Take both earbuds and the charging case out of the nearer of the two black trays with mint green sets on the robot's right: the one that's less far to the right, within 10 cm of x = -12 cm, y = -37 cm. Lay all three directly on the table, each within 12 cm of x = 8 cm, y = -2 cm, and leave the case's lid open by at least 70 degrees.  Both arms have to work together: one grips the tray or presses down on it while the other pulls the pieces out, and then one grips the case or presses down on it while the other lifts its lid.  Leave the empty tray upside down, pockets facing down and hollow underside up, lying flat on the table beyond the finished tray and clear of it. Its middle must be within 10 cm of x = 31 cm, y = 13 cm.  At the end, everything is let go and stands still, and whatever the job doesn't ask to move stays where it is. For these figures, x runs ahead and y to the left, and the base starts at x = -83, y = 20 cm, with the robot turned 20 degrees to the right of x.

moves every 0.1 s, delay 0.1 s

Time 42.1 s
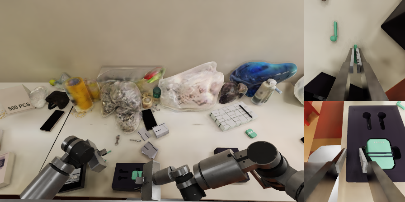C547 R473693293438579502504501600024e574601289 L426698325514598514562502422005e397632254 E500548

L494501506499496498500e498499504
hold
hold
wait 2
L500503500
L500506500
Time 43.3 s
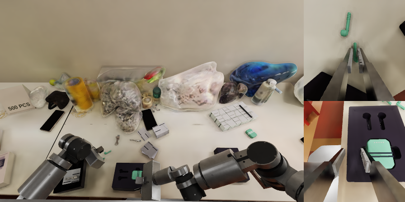C547 R473693293438579502504501600029e574600289 L423701328515598514568500427010e393631257 E500548

hold
hold
R500493500 L500492500
R500485500 L500484500
R500470501500501500471 L511470495500508499539
R500458501500501500471 L522458490501516499539e493498510
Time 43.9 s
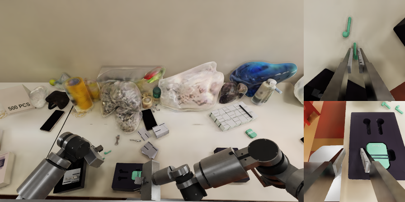C547 R473686292439579502504501600008e575598291 L425694327516598513564500424030e393631257 E500548

R500475502500500500492 L514475494501510499518e492498508
R500494502 L503495499
hold
hold
hold
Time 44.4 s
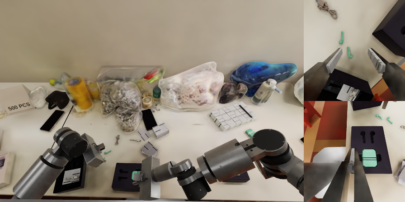C547 R473679292438579502504501600000e578594295 L429687326518598512557500418049e392631260 E500548

R499500501500500501500e503503499
R497500504500501505500e508510496
R496501508500502509500e514517493
R498505510501502510500e519524488
R503509508501501510500e523528484
R510514503500501510500e525528481
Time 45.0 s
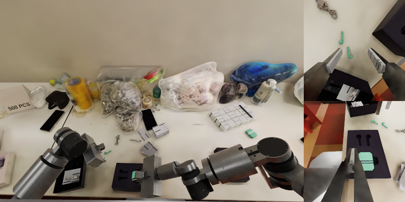C547 R472681296428569504506500600000e585603290 L429687326518598512557500418049e392631260 E500548

R515518499500500508500e525526480
R518520494501498505500e522522480
R517518492500499503500e517517483
R512512494e511509490
R505505498e504503497
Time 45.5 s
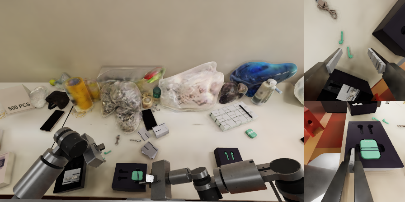C547 R480689294422562504505500600000e594613282 L429687326518598512557500418049e392631260 E500548

hold
hold
hold
hold
R500501500
R500502500
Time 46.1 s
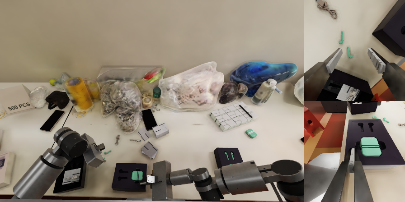C547 R480690294422562504505500600000e595614281 L429687326518598512557500418049e392631260 E500548

R500503500
R500503500
hold
R500502500
R500503500
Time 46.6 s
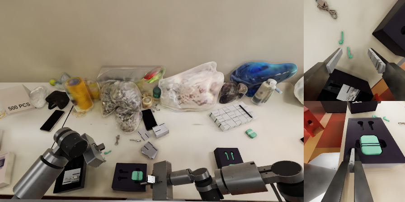C547 R480691294421562504505500600000e595614280 L429687326518598512557500418049e392631260 E500548

R500500500
R500500500
hold
hold
R500502500
R500502500
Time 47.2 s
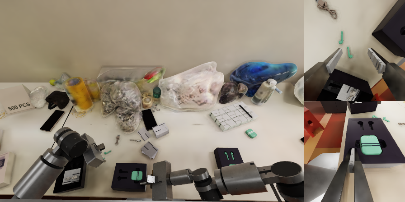C547 R480691294421561504505500600000e595615280 L429687326518598512557500418049e392631260 E500548

hold
hold
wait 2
L508501498500503500500e502500502
L529502494500510499500e505499506
L552502488500518498500e509497511
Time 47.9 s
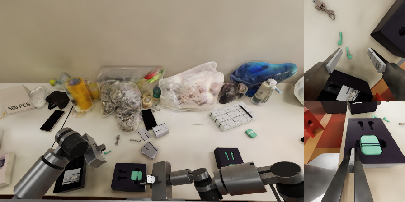C547 R479691294421561504505500600000e595615280 L432687325519598511554499416049e393631260 E500548

L567502481500524497500e513496514
L570503473501527497500e515495515
L566503467501527498500e515495514
L555504466501524500500e515494513
L540503472502519500500e512495510
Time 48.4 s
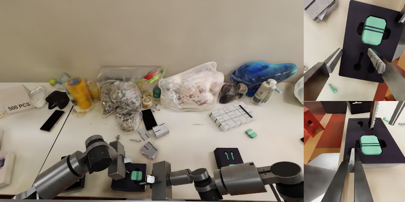C547 R479691294421561504505500600000e595615280 L465689310525597501510499401049e399629267 E500548

L522502483501512500500e507497505
L507501494500504500500e503499502
hold
hold
hold
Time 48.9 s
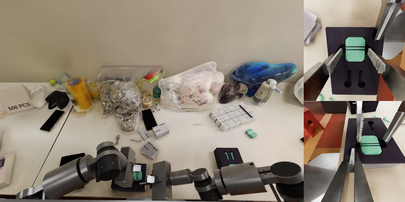C547 R479691294421561504505500600000e595615280 L474690304526597499496500400049e403627269 E500548

hold
L500501500
L500502500
L500502499
L500502499500501500500e506503492
L499502500e507503491
L500503499
L500502500
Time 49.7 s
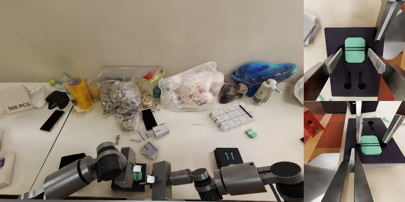C547 R479691294421561504505500600000e595615280 L474691304526597498495500400049e404628267 E500548

L499502500
L500502500
L500502500
L500503500
L500503500e504501495
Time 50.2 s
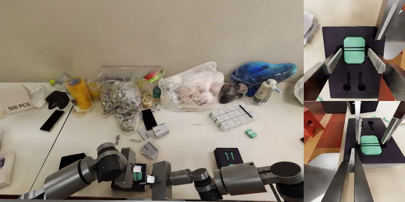C547 R479691294421561504505500600000e595615280 L474692304526597498495500400049e404628267 E500548

L500502500e505501495
hold
L500502500
L500503500
L500503500
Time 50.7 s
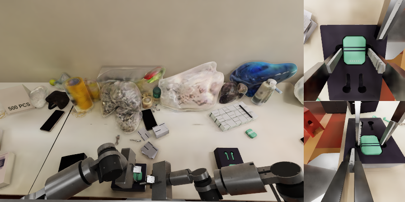C547 R479691294421561504505500600000e595615280 L474693304526597498495500400049e405628265 E500548

L500502500
L499502500
L500503500
hold
hold
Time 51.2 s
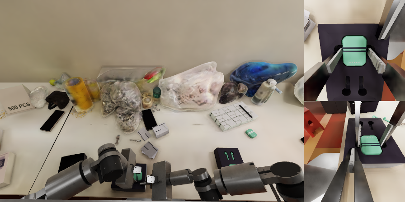C547 R479691294421561504505500600000e595615280 L474694304526597498495500400049e405629265 E500548

hold
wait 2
L500500500500500500460
L500500500500500500460
L500500500500500500460
L500500500500500500460
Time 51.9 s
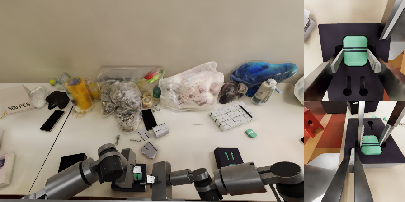C547 R479691294421561504505500600000e595615280 L474694304525597499495500400041e405629265 E500548

L500500500500500500460
L500496500
L500492500
L500483500
L500475500
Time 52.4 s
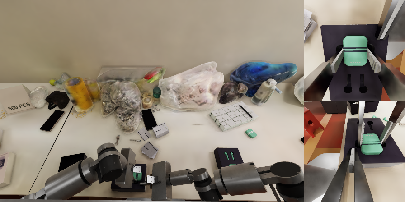C547 R479691294421561504505500600000e594615280 L473691304525597498495500400041e403629264 E500548

L501479498500500492490
L501485496500500483490
L500487495499500481490
L500488495499500482490
L500487495499500482490
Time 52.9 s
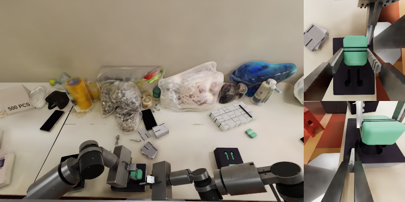C547 R479691294421561504505500600000e594615280 L475681302550586497494500400041e395631260 E500548

L500487495499500482490
L500493497499499490490
hold
hold
hold
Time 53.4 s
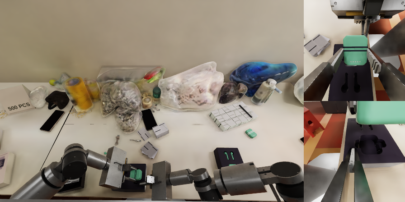C547 R479691294421561504505500600000e596614280 L474677301563577496494500400041e387632254 E500548

R503480512500499506500
R506460524500499512500
R503471517500500508500
R498488504
R499492500
R503492501
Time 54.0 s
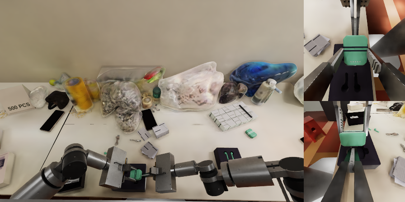C547 R482680300416553504505501600000e601612283 L474677301563577496494500400041e387632254 E500548

R503491500
R501491500
R499490501
R497490501
R495491501
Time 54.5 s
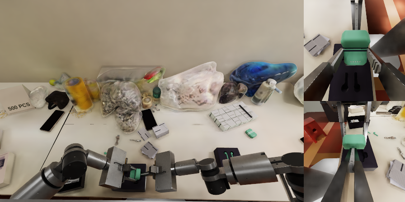C547 R481675300415553503504500600000e603610285 L474677301563577496494500400041e387632254 E500548

R493492500
R494494500
R495497500
R495498500
R496498500
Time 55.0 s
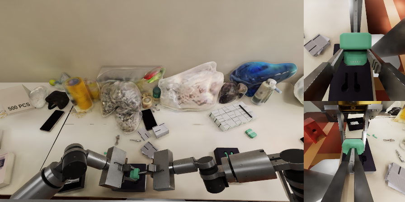C547 R479671300415553503504501600000e602608287 L474677301563577496494500400041e387632254 E500548

R497498500
R500492500500500500536
R504486500500500500536
R503492501500500500519
R501498500
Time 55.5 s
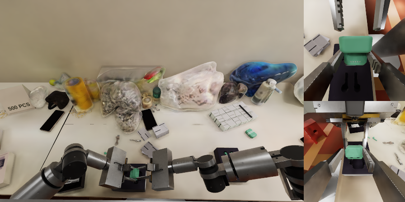C547 R478668300415553503504500600036e602606289 L474677301563577496494500400041e387632255 E500548

hold
hold
L478507505500501506490e487497509
L428517517500501521490e460487528
L389517528501499531490e442476539
L406507526502497525490e453477530
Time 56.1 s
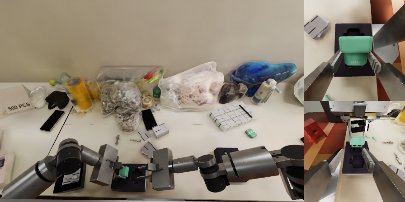C547 R478667300415553503504500600036e602606289 L454682306547588496495498400041e379629261 E500548

L458501513501498511490e480489513
L492500503
hold
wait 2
L497510501500500501490e497499501
L490533503500500504490e491495505
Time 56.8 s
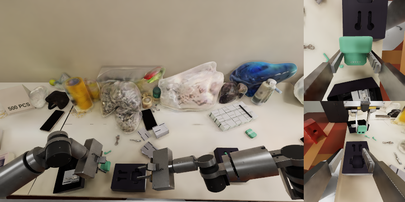C547 R478667300415553503504500600036e602606289 L437683311532595498497499400041e368624268 E500548

L480550505500500506490e486491508
L480539505501500505490e488493506
L491516502e495497502
L498503500
hold
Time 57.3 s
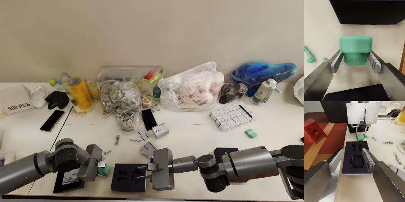C547 R478667300415553503504500600036e602606289 L430699312525597499497500400041e364621271 E500548

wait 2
L500502500
L500505500
L500504500
L500503501e508507492
L500502500500500500514e508507492
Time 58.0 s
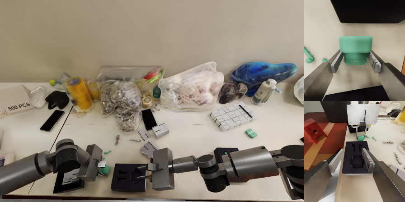C547 R478667300415553503504500600036e602606289 L430700313525597499497500400041e364621270 E500548

L500500500500499500511
L500500500500500500505
hold
hold
hold
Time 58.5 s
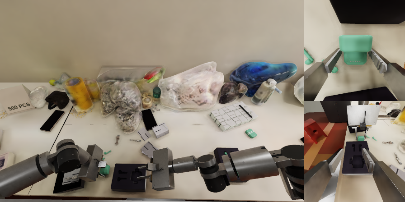C547 R478667300415553503504500600036e602606289 L430701313525597499497500400052e365623269 E500548

hold
L500491500
L500482500
L500465500500500500483
L500451500500500500483
L499471501500500500495e501499503
L499495501e504503498
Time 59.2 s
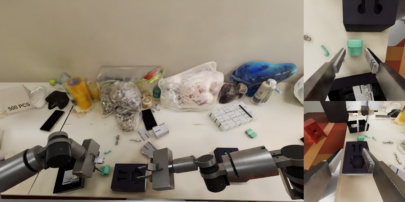C547 R478667300415553503504500600036e602606289 L430685313526597499497500400036e363621271 E500548

hold
hold
hold
R496505497499500498500e493498502
R488516489498499493500e476494506
R483528482498498487500e459488509
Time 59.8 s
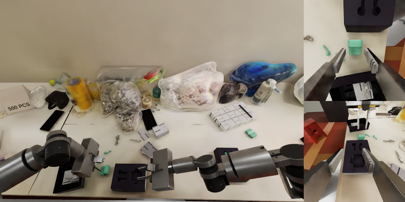C547 R477671298418557502504502600036e596604290 L430684313526597499497500400036e364621271 E500548

R484534480498499483500e448483507
R490534483500500482500e447480504
R496528490503500483500e455481500
R499516496503500489500e472488498
R499506498501500496500e489495499
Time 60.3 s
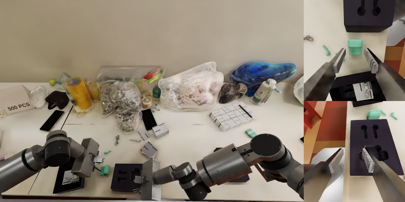C547 R472686291437577501504501600036e576597293 L430684313526597499497500400036e364621271 E500548

hold
hold
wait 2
R501504501e501503498
R501510503e498505496
R500511502e497504496
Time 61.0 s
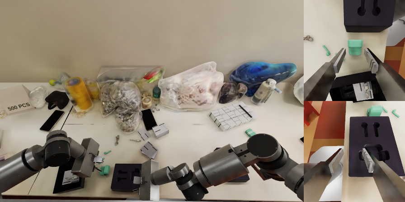C547 R472689292439579503504500600036e573596292 L430684313526597499497500400036e364621271 E500548

R500506500e498502498
hold
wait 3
R499500499
R499500498
R499500498
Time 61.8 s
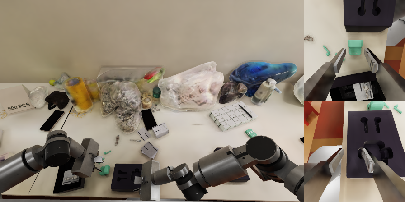C547 R473690292439579503504500600036e573597291 L430684313526597499497500400036e364621271 E500548

R498499498
R498500497
R499500498e503507497
R500501499e504507496
R500502499
